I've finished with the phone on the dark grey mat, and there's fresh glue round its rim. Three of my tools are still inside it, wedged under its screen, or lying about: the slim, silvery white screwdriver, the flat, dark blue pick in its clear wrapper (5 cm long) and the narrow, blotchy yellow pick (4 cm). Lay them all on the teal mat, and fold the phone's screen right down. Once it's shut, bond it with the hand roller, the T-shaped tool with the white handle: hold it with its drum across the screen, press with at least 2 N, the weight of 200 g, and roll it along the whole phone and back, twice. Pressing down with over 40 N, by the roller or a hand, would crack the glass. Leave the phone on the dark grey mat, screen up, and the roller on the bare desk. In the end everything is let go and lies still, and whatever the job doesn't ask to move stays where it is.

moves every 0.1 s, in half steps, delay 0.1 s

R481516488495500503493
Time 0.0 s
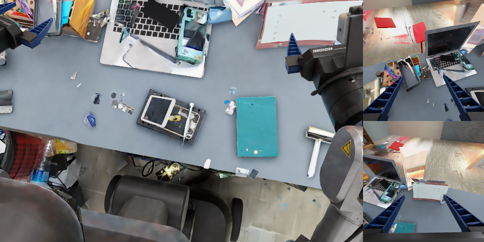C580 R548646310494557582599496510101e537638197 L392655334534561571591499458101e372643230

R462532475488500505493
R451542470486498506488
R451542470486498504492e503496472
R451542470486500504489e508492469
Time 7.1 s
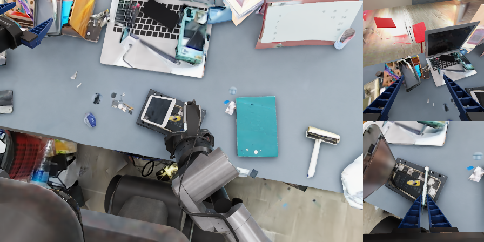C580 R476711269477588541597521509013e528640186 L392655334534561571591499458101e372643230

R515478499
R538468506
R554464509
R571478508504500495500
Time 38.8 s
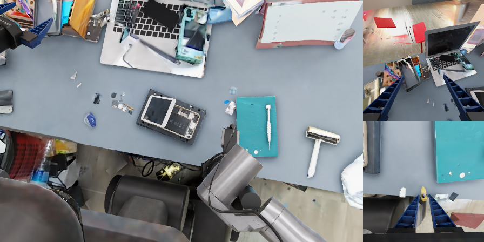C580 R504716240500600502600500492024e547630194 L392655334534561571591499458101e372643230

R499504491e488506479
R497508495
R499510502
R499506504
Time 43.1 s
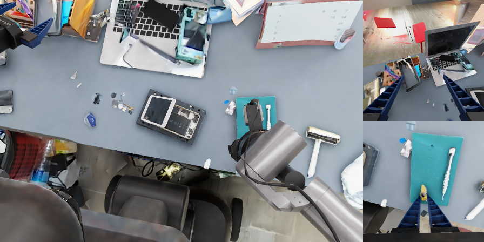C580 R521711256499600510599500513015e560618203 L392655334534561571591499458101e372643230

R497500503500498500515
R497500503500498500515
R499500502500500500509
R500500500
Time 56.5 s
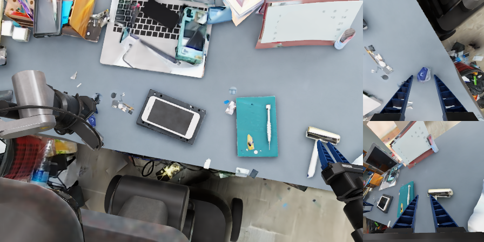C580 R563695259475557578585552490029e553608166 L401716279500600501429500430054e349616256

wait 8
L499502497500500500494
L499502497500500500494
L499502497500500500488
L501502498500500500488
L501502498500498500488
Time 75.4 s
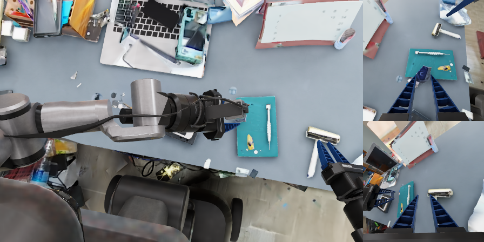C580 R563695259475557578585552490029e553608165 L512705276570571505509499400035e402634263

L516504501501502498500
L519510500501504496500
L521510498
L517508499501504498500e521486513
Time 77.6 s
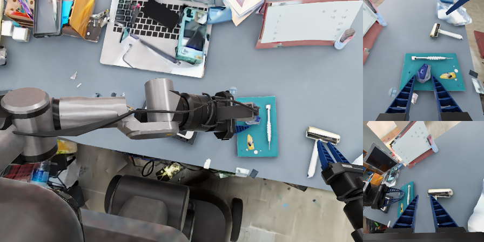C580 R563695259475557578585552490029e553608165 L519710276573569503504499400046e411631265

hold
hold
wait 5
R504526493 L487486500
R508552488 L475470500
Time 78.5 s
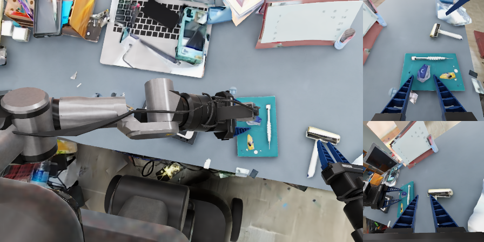C580 R564696258475557578585551490029e553609166 L518709276573569503504500400051e410631265

R505562491499500502496 L466466502501502498509
R503558497 L461466502499502496509
R499546504 L454470506499504496523
R494538511 L449472507500504494519
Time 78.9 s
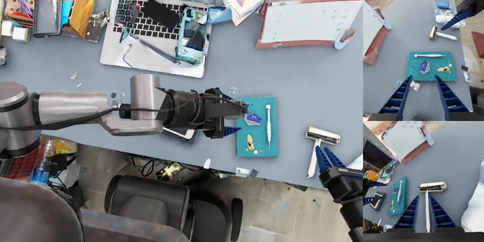C580 R565708256475557578585552490026e550617171 L511702277574567502503500400064e400630268

R493526517 L451476508500504494529
R492516518 L459482504499504496520
R493510517 L469484505499504496510
R495508509 L484490503
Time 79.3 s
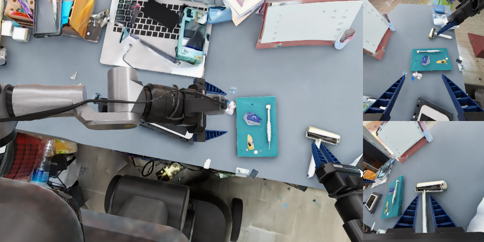C580 R564712258475557578585552490026e549621175 L502698279577564500500499400096e389627271

R496506505 L485494501500502500505
R494504505 L485492500501504498505
R494504506 L485492501
R494504506 L487494502
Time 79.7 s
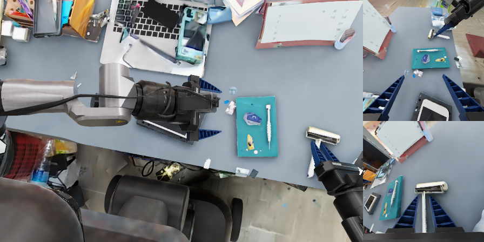C580 R564713259475557578585552490026e549622176 L499696279578563498498499400100e386624273

R496504505 L490494499
R497504503 L489496501499502497500
R495504503 L489496501
R495506503 L489498503
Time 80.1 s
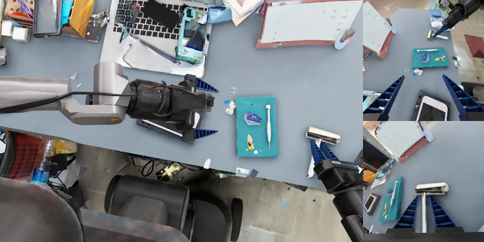C580 R564713260475557578585552490025e549623177 L497694279578562497497499400100e383623274

R495506503 L494496500
R496504501
R496504499
R497504497
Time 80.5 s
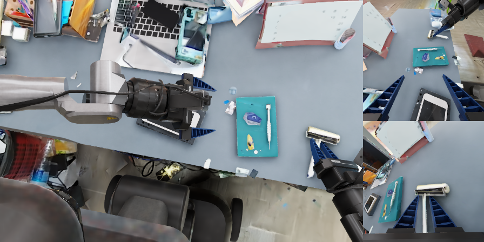C580 R564713261475557578585552490025e549623177 L495694280578562497497499400100e382622274

R497504497
R497504497
R497504497
R497504497
R497504497
R497504497
R497504497
R497504497
R497504497
R497504497
R496504492
R495504490
R495504490
R496504492
R498504493
R500504494
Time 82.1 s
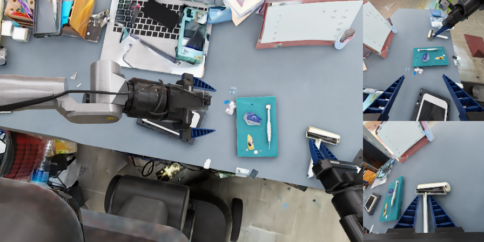C580 R563713260474556578585552490025e549623177 L495694280578562497497499400100e382622274

R500504494
R500504494
R499504496
R499504496
R499504496
R499504496
R499504496
R499504496
R499504496
R499504497498502499494
R498506499498502499494
R496506499499500502478
R496504499499500502481
R499500504500500500493
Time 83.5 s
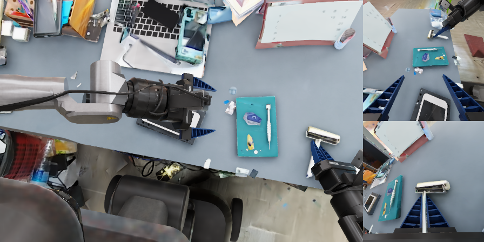C580 R563714260475557578585552489008e548623177 L495694280578562497497499400100e382622274

R501500503500500500493
R499500502500500500493
R499496502494498513493
R497494501487498527493
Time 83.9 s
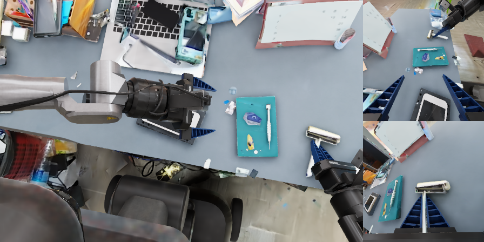C580 R563714260474557578583554489008e549623178 L495694280578562497497499400100e382622274

R501492504486496531493
R504490508486498529494
R506492508493500515494
R506494508
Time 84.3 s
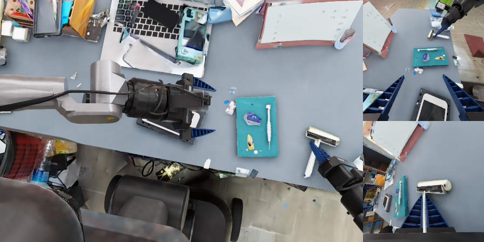C580 R562714259461558572571569483006e553622186 L495694280578562497497499400100e382622274

R505496504
R505496504
R503496503
R503496503
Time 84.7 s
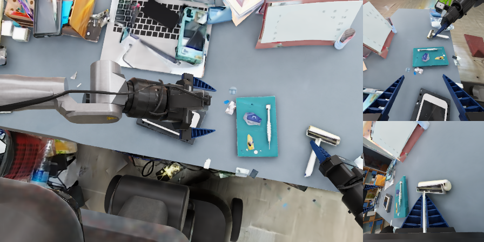C580 R562714260461558572570569483006e553622187 L495694280578562497497499400100e382622274

R503496503
R504498501
hold
hold
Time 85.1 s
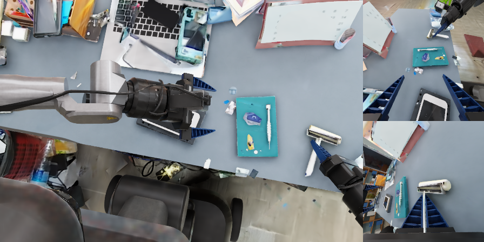C580 R562713260461558572570569483005e554622187 L495694280578562497497499400100e382622274

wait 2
R500490500
R500480500
R501476498
R496476499
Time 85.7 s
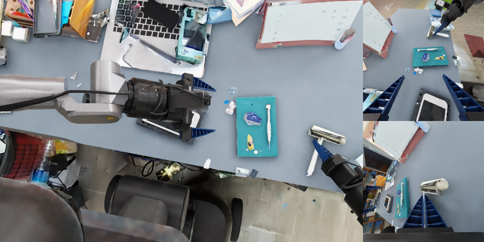C580 R563711260461558572571569483002e555620185 L495694280578562497497499400100e382622274

R496484499
R496494499
hold
R497498503
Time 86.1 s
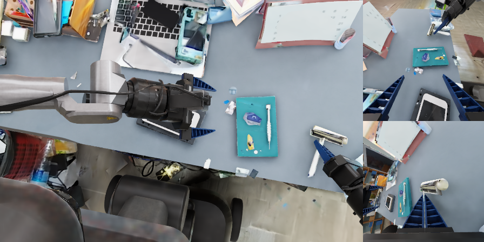C580 R563708260461558572571569483002e556617182 L495694280578562497497499400100e381622274

R497498503
R497498503
R497498501
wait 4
R493474502499498502499 L471500505499494502500
R487448502 L443500509499486504500
R472452497489496503499 L429504511498482506500
R449470494479492506499 L432502510496482505500
R436478496477488507499 L433500512496482505500
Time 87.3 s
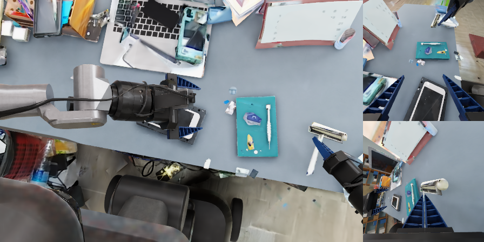C580 R558700261458560568568570481002e560609178 L485694281576565504506498400100e372623269

R435480498477488507499 L431502512498482508500
R435482498477488507499 L432502510498482508500
R437482501479490508499 L432500510498482506500
R436482503479490508499e521468534 L432500510498482506500e451498455
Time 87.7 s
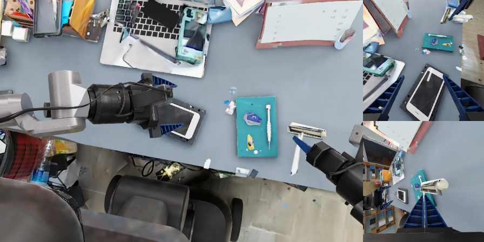C580 R545696262450567555565571473002e566599182 L471694284572568512519497402100e361623262

R436484505479488508499 L432502510496482505500e454496454
R434484508481488508499 L431502512496482505500
R437486507479490508499 L429502511498482506500
R437490507479488506499 L430502509498482506500
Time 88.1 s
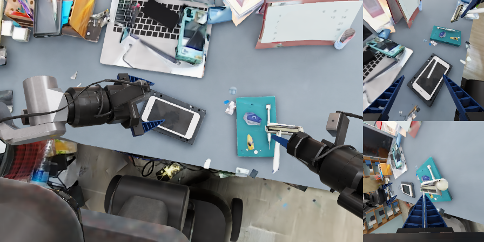C580 R531693262442571540562570465002e569594190 L457694286567571520531497405100e352621254

R436490509481488507499 L430502509498482508500
R434490510481488508499 L429502511498482508500
R434492508479488508499 L431502512498482506500
R429496511480490510499 L429502511498482506500
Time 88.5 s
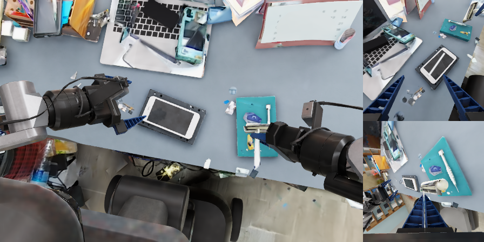C580 R518691263435573523560567457002e570594200 L443694288561575527544497410100e344617247

R429498511480490510499 L430500509498482506500
R432502510479490508499 L430500509498482508500
R434502510481490508499 L432502510498482508500
R432504510480490510499e472550548 L431502512498482506500
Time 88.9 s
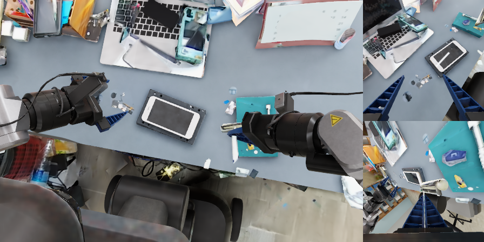C580 R504691264429570507559564450002e568601210 L428694290553578533555498417100e338611242

R434506508478490510499e467552550 L430502509498482506500
R431508512480490510499 L430500509498482508500
R434512510481490508499 L432500510498484506500
R460508506488494505499 L458500506499490504500e490490478
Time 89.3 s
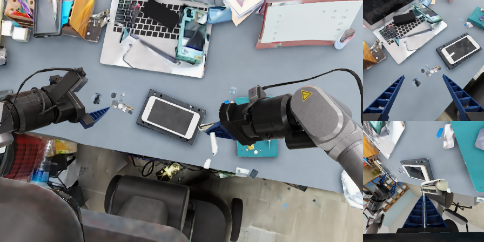C580 R490693265424565491558560444002e561610220 L415694293545580538565499424100e334606237

R467508506491496503499 L483502501e499504485
R463512503486496504499
R457510503486494506499
R477506505492496504499
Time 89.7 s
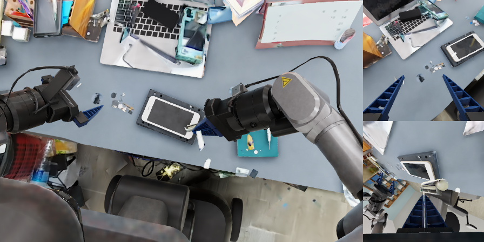C580 R482694266422561482558556441002e555615228 L411694293543581539568500426100e333605235

R482506505495498503499
R481508500493496502499
R479506500493496502499
R482506503495498503499
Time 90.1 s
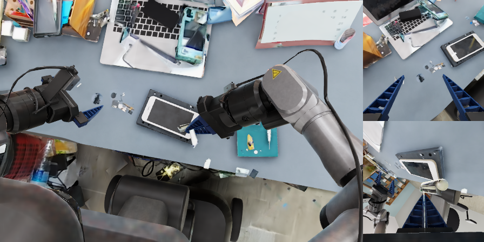C580 R478695266422558477558555440002e551618232 L411694293543581539568500426100e333605235

R487504500495498503499
R487504500
R489504501496498501499
R489506501
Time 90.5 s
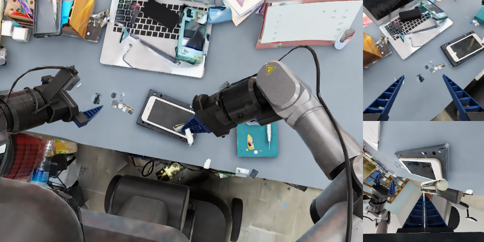C580 R475696267421556475558554439002e548620234 L411694293543581539568500426100e333605235

R489506501496498501499
R494504500
hold
hold
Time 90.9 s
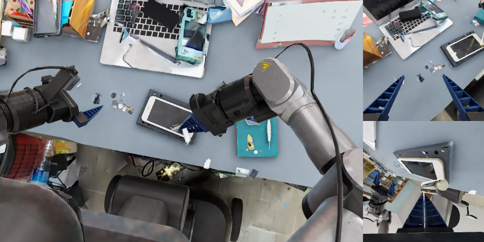C580 R473697267421555473558553438002e545621236 L411694293543581539568500426100e333605235

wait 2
R497512501
R495522503
R496518501
R498514499
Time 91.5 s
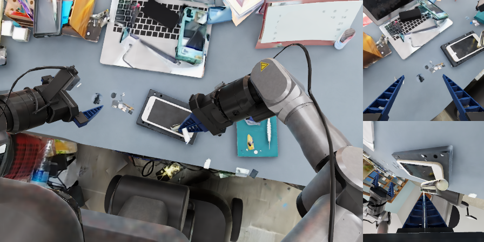C580 R473699267421555473558553438002e543622237 L411694293543581539568500426100e333605235

R500514500
R502514501
R504514499
R504508501
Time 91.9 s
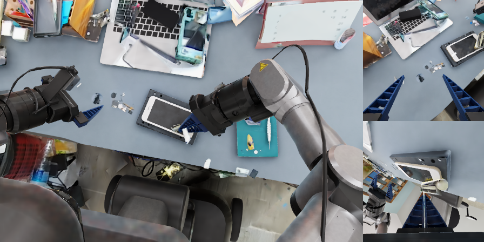C580 R473702267421554472558553438002e541623238 L411694293543581539568500426100e333605235

R504506501501496492499
R504506501500492485499
R505506504502490482499
R507508504504488482499
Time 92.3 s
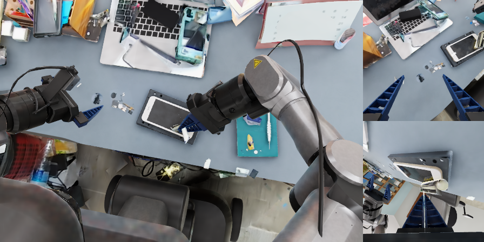C580 R472701267425558469563549440002e541622240 L411694293543581539568500426100e333605235

R509508505504488482499
R511510506504488480499
R511510506504486480499
R511510506506486481499
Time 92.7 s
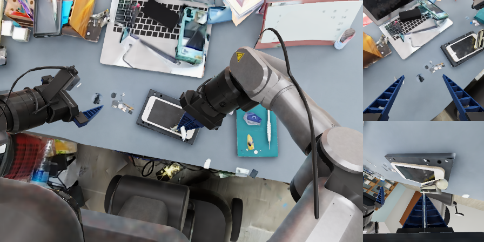C580 R472701268435567464573543447002e539619244 L411694293543581539568500426100e333605235

R511510506507486479499
R511512506507486479499e491476529
R511510504504492487499
R514510502502498492499
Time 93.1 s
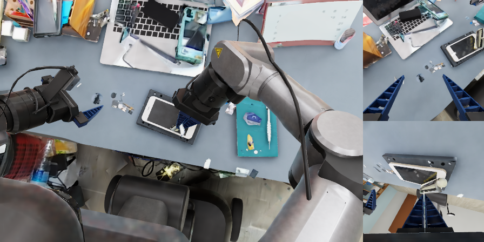C580 R472701269446574461582536455002e537615249 L411694293543581539568500426100e333605235

R513510500
R513510500
R513510500
R513510500
R513510500
R513510500
R513510500
R513510500
R513510500
R513510500
R513510500
R515514500506488495505
R515516500512476495500
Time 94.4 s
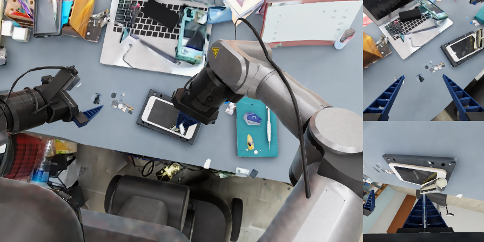C580 R472702269447575460583536457002e537614250 L411694293543581539568500426100e333605235

R513516500513474494500
R511512499512474495500
R511512497512472495500
R511512497512472495500
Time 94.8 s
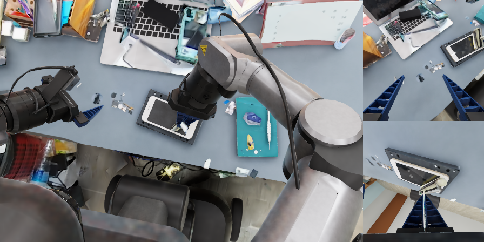C580 R472702270455579459589538476003e534613253 L411694293543581539568500426100e333605235

R511510497511472497500
R511510497511472497500
R511510499511472497500
R511510499511472499500
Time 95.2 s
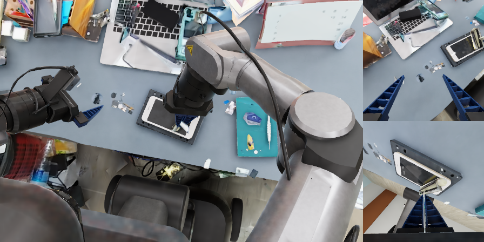C580 R472702271463583457592540498003e531612255 L411694293543581539568500426100e333605235

R511510499507484498500
R511510497503496497500
R511510497
R511510497e501494503
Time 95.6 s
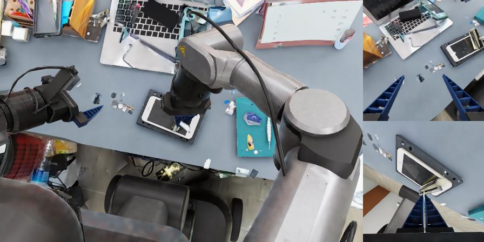C580 R472702271467584457591540509003e530612256 L411694293543581539568500426100e333605235

R511512497
R511510497
R511510497
R511510497
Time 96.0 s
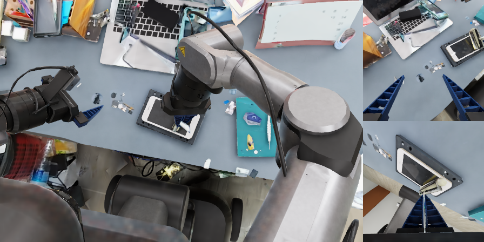C580 R472702271467584457591540508003e530611257 L411694293543581539568500426100e333605235

R511510497
R511510497
R511510497
R511510497
R511510497
R510512503
R505512510
R504514514
R504512514501500496505
R505510510
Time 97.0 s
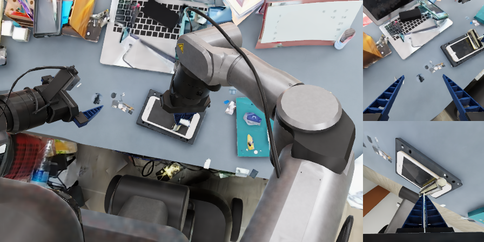C580 R471703272467584457591540508003e527611258 L411694293543581539568500426100e333605235

R504510514
R503510516
R504510514
R503510516e493490508
